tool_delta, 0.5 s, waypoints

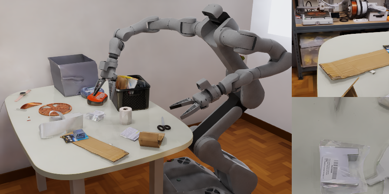R -264 717 1974, -25 87 -42, -87 -1 50, 113. L 153 655 1575, -88 36 -31, -33 0 94, 119. Camera 841, 0 34 94, 100 0 0

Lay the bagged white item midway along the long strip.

R505499612500500501502 L500500500500500500501
